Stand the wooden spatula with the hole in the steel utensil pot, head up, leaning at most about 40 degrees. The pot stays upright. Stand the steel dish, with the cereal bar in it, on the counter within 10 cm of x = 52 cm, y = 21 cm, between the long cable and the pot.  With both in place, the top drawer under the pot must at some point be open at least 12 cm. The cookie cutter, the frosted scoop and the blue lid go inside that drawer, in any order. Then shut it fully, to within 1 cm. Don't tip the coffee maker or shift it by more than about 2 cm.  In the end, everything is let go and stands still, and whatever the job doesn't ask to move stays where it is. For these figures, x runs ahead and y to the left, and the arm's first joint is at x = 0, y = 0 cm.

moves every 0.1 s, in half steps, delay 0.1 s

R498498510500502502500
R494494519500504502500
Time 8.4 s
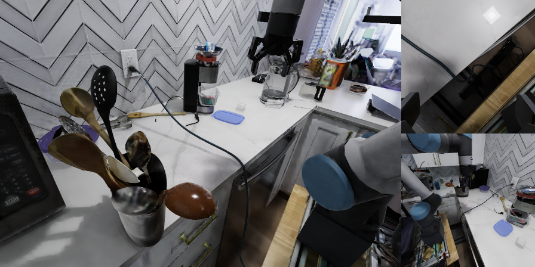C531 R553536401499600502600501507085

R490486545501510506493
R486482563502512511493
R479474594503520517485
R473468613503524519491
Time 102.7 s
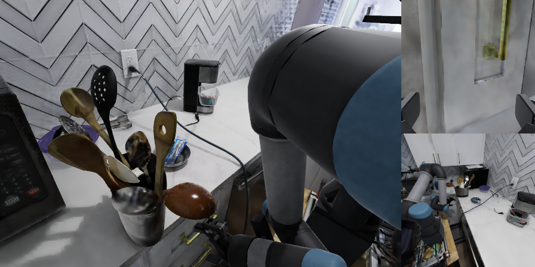C531 R507625322434557549542582460085

hold
hold
hold
hold
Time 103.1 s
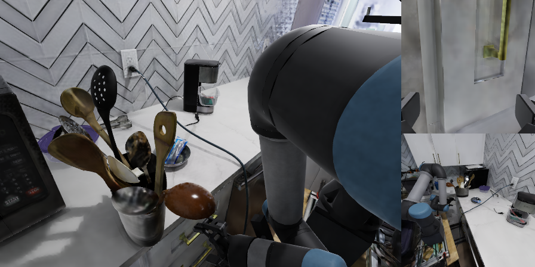C531 R507625322434557549542582460085

done
